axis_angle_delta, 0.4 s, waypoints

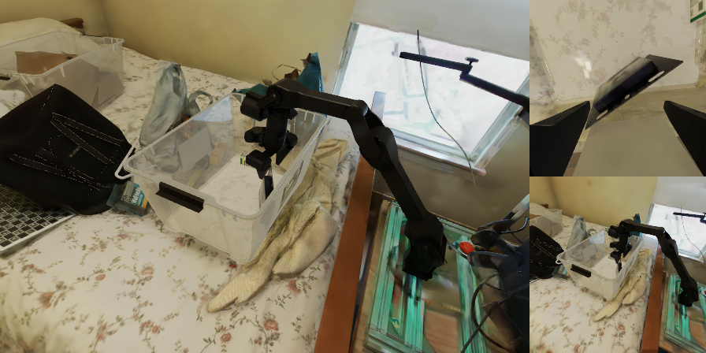R 461 -51 188, 3 0 -100, -15 -99 -1, 86. Camera 228 558 703, 29 -71 -64, -90 -44 8

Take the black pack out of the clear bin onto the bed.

position: -0.6 -0.2 -5.7; rotation: 0.01 1.00 -0.03 8.1
